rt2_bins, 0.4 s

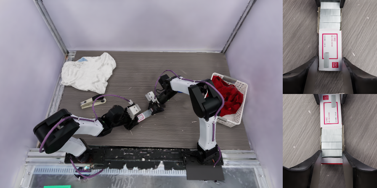R 256 -42 31, -41 72 -55, 87 49 0, 37. L 203 46 26, 43 -73 -53, -86 -51 1, 40. Camera -166 -1 948, 50 2 -86, 1 -100 -1

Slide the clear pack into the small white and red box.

0 127 127 129 129 128 124 181 128 127 129 127 128 127 148
